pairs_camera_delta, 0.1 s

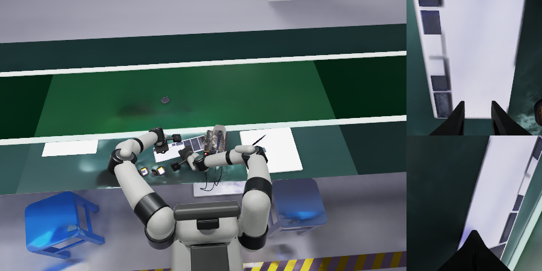R -112 99 1391, -43 -10 90, -46 -83 -32, 0. L -219 81 1359, 1 49 87, 30 83 -47, 23. Camera 1268, -1 -49 -87

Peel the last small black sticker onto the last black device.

R: position x=+3 y=+6 z=+3 rotation rx=-1.1 ry=+0.7 rz=-0.2 | L: position x=+25 y=-22 z=+19 rotation rx=+0.6 ry=+0.1 rz=+0.6 grip=+2
